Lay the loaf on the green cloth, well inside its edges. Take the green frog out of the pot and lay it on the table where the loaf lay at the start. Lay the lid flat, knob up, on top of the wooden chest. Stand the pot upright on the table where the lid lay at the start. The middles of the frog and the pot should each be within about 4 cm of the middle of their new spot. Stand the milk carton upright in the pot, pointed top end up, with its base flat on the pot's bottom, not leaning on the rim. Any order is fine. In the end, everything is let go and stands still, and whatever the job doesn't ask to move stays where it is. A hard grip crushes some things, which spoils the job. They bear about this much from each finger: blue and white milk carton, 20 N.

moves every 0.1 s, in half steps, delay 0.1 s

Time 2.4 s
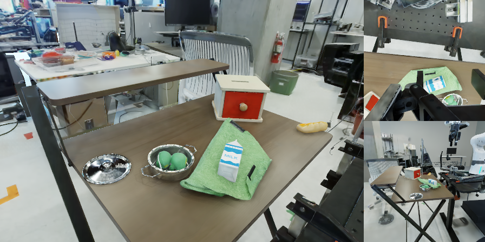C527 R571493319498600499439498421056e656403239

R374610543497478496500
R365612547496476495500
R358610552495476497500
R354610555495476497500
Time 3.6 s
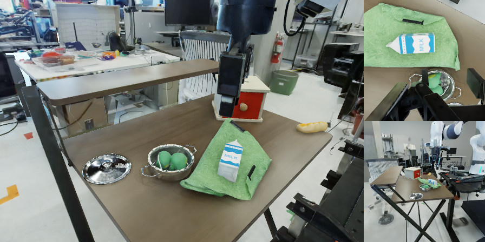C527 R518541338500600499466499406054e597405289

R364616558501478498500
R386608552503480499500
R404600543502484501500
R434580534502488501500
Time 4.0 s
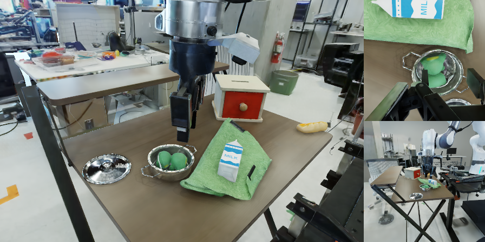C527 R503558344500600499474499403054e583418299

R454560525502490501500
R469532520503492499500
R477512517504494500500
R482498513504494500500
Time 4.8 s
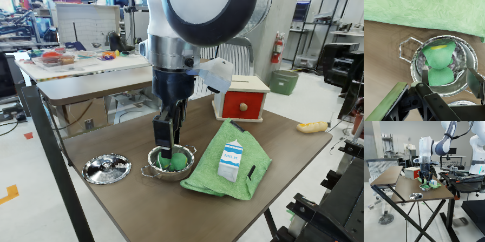C527 R497565346500600500477500403054e577426303

R496500507
R500502504
hold
hold
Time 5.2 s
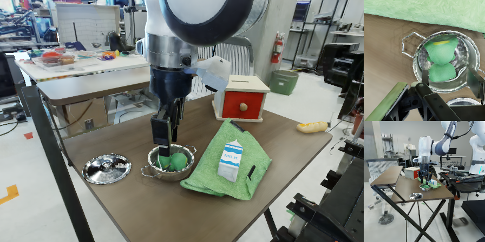C527 R497565347500600501478501402054e576426303

hold
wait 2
R499514502498494499492
R495530504498486499492
R495540504498488499494
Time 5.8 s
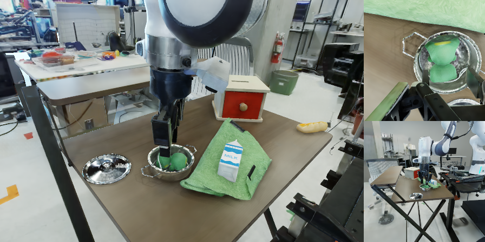C527 R497566348501600501481501402046e576427303

R497546505500492500500
R499540502
R499532502
R496522503
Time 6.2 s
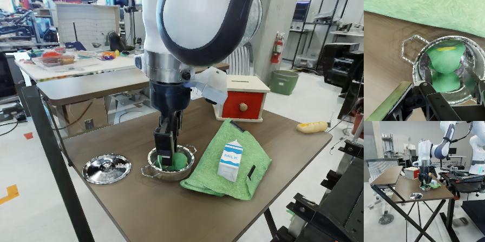C527 R497572347503600500484501401047e574431305

R493516505
R496508503
R500504500
hold
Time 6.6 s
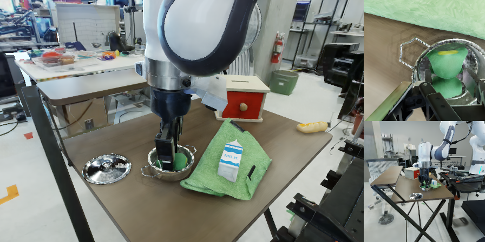C527 R498574347503600500484501401047e573432305

hold
hold
hold
hold
R504502497
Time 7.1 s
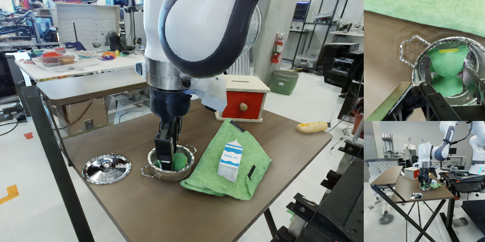C527 R497574347501600501485501401047e573432305

R504500497
R504498497
R503496499
R503496499
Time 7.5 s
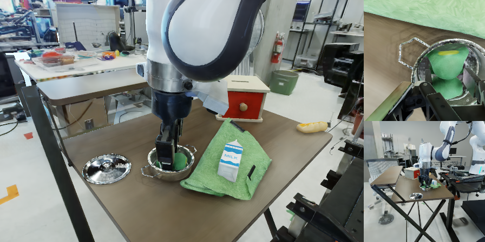C527 R498575347501600501484501401047e573432305

R501496498
R501496498
R499496497
R499496497
R499494497497500501460
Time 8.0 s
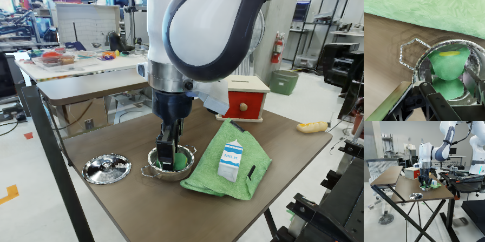C527 R498575347501600501484501401047e573432305

R499494497497500501460
R499496497497500501460
R502498496498500499466
R502498496498500499470
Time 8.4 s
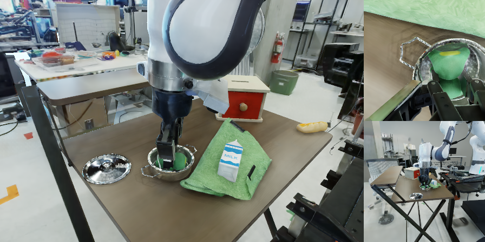C527 R497575348500600501484501401031e574431306

R502500496498500499470
R508478493498500499470
R515458490
R515424492
R515396494
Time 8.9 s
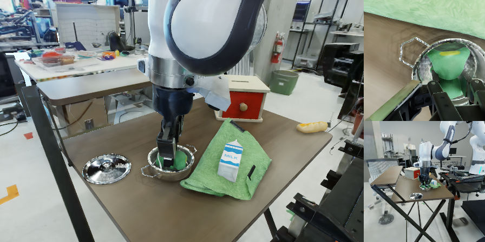C527 R498571347500600501485501401031e576428305

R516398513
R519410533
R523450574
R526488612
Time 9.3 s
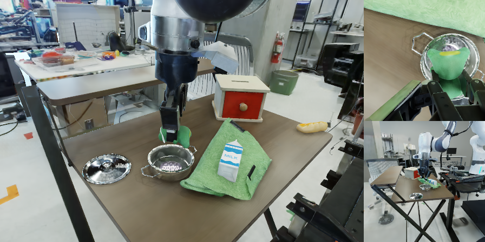C527 R500556352500600502485502401031e581422304

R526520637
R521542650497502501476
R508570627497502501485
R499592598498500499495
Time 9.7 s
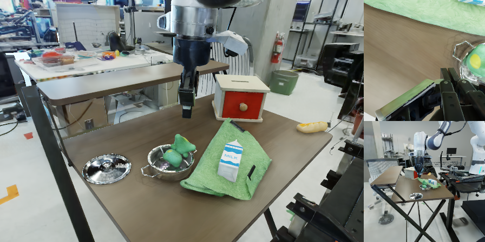C527 R508557371500600502485501401000e584424309

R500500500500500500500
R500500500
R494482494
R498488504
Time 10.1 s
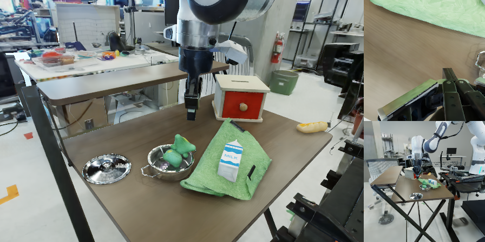C527 R509559374500600501486501401000e584427313

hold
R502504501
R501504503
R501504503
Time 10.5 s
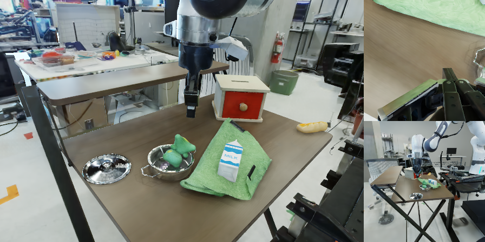C527 R509559374500600501486501401000e584426312

R500502504
R498502504
R497502501
R496502500
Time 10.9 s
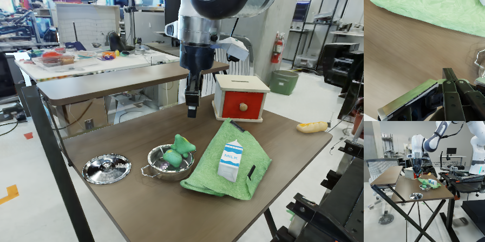C527 R509559374500600501484501401000e584426312

R496502500
hold
hold
hold
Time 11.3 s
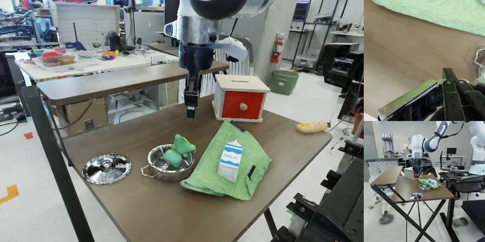C527 R509559374500600502485502401000e584426312

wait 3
R495494488499494493540
R490486476500486487540
R482472454503474474540
R475456441505462462540
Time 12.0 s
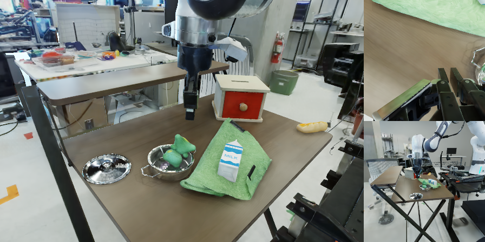C527 R508559371503600501490501400022e582426309

R467450430508454452537
R464452428509448446527
R466472436511448447517
R465496447512450449508
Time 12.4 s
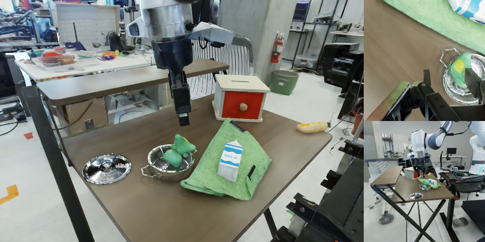C527 R502552356525597507517503401059e575427302

R470522468510458456500
R471536482510464460500
R478536499508474468500
R481528510507480474500
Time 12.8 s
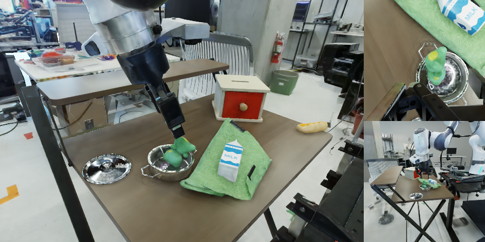C527 R499555346540590516537500407058e568432297

R485514519507490483500
R488504526506494489500
R492496527507498492500
R495494527506500494500
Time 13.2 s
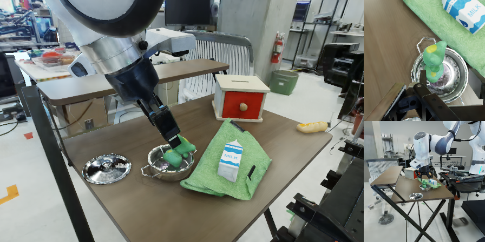C527 R497558346543588519542499409058e564437296

R497494523506500494500
R497496521506500494500
R496500516505500496500
R494502511
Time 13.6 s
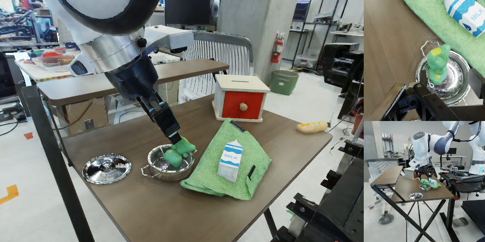C527 R497557348545587520542499409058e564438296

R495502504
hold
hold
R499498497
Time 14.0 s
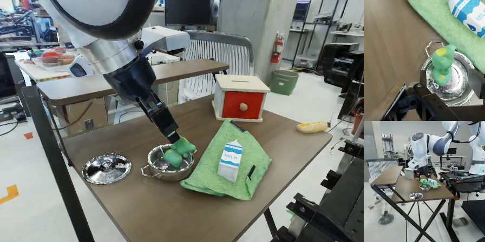C527 R497557349546586521542500409058e563440296

R502498496
R502498496
R502498496
R502498496
R502498496
R504498497
R504498497
R503498499
R510512503502500501494
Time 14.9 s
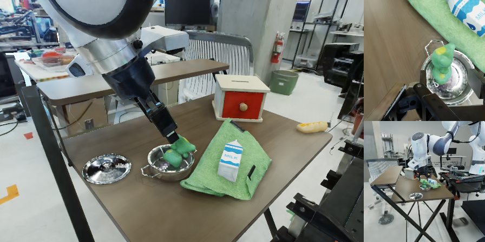C527 R496557349546586521542500409058e563440297

R516526509502500501494
R524542511499500502495
R527554513
R523556512
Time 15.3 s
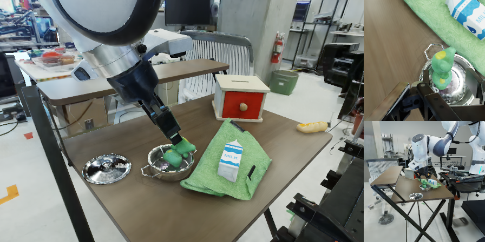C527 R499560350547586521541499409052e563440297

R521552511
R514542508
R512532504
R504526505
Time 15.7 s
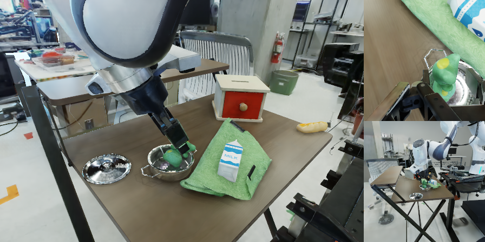C527 R503566351547586520541499409052e563441299

R502520505
R503518504
R504516502
R504514502
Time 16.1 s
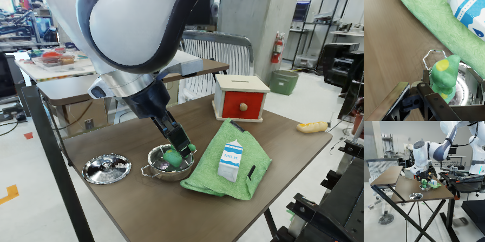C527 R503567351547586520541499409052e563441299

R503512504
R500510504
R500508504
R500508504
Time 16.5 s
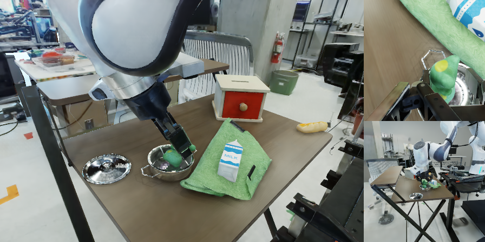C527 R503568351546586520541499409052e564441299

R502506505
R504504505
R503500504
hold
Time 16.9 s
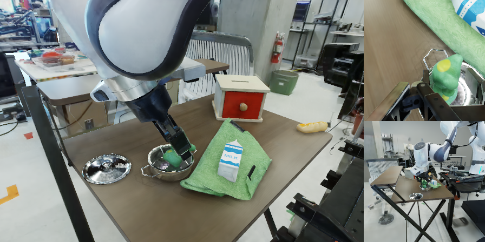C527 R504569351545587520542500409052e564441299

R501496498
R501496498
R501496498
R501496498
R501496498
R501496498
hold
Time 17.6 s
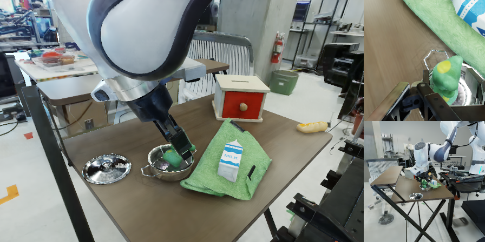C527 R504569351545587521542500409052e564441299

hold
hold
hold
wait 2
R498502499500500500460
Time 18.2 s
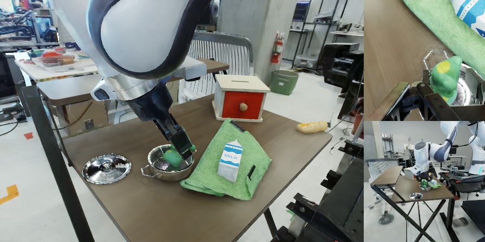C527 R504568351545587521542500409052e564441299

R498502499500500500460
R498502499500500500460
R498502499500500500461
R500502500500500500471
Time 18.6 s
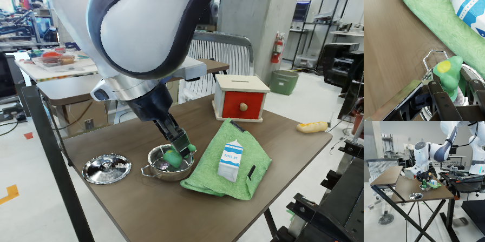C527 R504568351545587521542500409027e564441299

R500502500500500500473
R500502500500500500473
R500502500500500500473
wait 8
R505480496
R511458492
R512428495501500503490
R512404499499500506490
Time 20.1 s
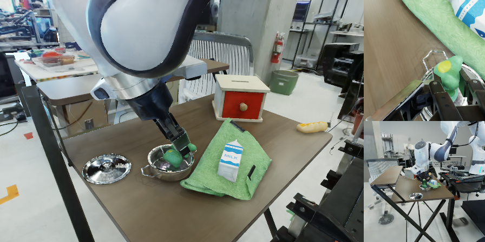C527 R504566351545587521542501409027e565438299

R509412521491502520490
R509432539485504533490
R509470564473506549490
R512498579467506562490
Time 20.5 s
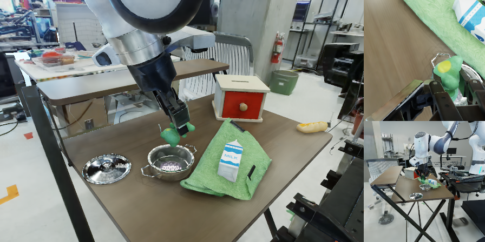C527 R502556357532593518539504408027e572431301

R512516582466506568490
R515522577466506570490
R509534559470504563490
R502540547474502556490
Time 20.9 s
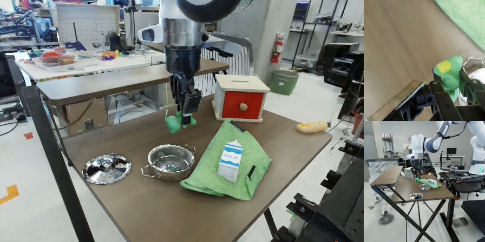C527 R506560372499600502532502405027e583428313

R491548525483498541490
R482556513486496529490
R476550498492496519490
R474542493495494513490
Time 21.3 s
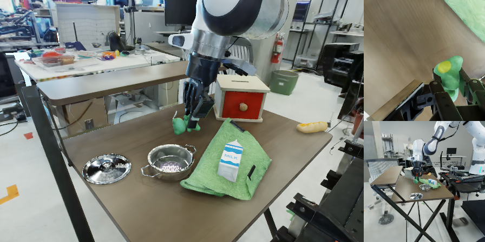C527 R508568376484599496530501405027e590431322

R478528495497494510490
R482518495496494507490
R483512502497496505490
R481508506497496505490
